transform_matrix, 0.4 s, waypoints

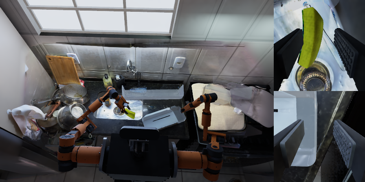R 456 -363 222, 20 12 -97, 39 -92 -4, 39. L 480 115 127, -10 -38 -92, -93 35 -5, 41. Camera -169 -3 1473, 54 3 -84, 5 -100 0
right matrix: 0.902 0.385 0.197 0.456 0.367 -0.922 0.122 -0.363 0.228 -0.038 -0.973 0.222; gripper: 0.039
left matrix: -0.341 -0.935 -0.101 0.480 -0.853 0.353 -0.385 0.115 0.395 -0.046 -0.918 0.127; gripper: 0.041

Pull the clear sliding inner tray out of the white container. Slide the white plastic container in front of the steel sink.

right matrix: 0.903 0.383 0.194 0.455 0.365 -0.923 0.123 -0.362 0.227 -0.040 -0.973 0.221; gripper: 0.040
left matrix: -0.551 -0.826 -0.117 0.469 -0.770 0.557 -0.311 0.110 0.322 -0.081 -0.943 0.226; gripper: 0.042
